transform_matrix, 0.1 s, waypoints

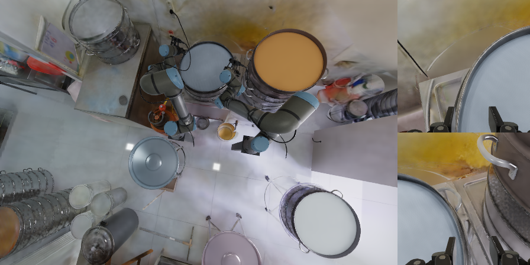R 571 -72 302, 67 -23 -70, -33 -94 -1, 41. L 743 406 256, 67 -23 -71, -33 -94 0, 40. Camera -118 -3 1308, 12 12 -99, 19 -98 -10
right matrix: 0.662 -0.332 0.672 0.571 -0.239 -0.943 -0.230 -0.072 0.710 -0.008 -0.704 0.302; gripper: 0.041
left matrix: 0.668 -0.328 0.668 0.743 -0.232 -0.945 -0.232 0.406 0.707 -0.001 -0.707 0.256; gripper: 0.040

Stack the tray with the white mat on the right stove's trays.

right matrix: 0.663 -0.334 0.669 0.569 -0.238 -0.943 -0.235 -0.054 0.709 -0.003 -0.705 0.238
left matrix: 0.667 -0.329 0.668 0.742 -0.233 -0.944 -0.232 0.424 0.707 -0.001 -0.707 0.238
